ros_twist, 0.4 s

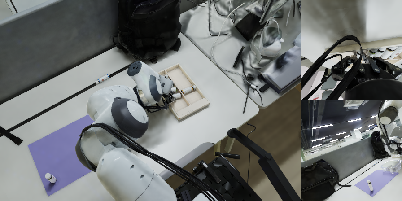R 517 -385 18, -19 -49 -85, 94 -35 0, 22. Camera 37 102 1117, 41 -30 -86, -59 -81 0

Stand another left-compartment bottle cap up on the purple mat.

twist: {linear: {x: 0.004, y: 0.008, z: 0.074}, angular: {x: 0.00, y: 0.00, z: 0.00}}
gripper: {position: 0.000}
